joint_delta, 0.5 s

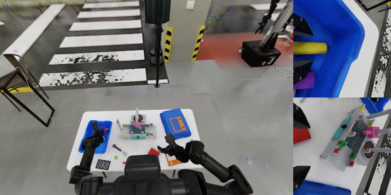R joints 10 -62 -6 -151 -93 59 -36, 336 -154 229, 58 37 -73, 55 -83 2, 71. L joints -24 34 -16 -74 60 36 37, 585 441 20, 62 34 -71, 43 -90 -6, 49. Camera -77 -35 1304, 64 -1 -77, -5 -100 -2

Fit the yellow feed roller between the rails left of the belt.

R500500500500500500500499 L493499499505501507501451
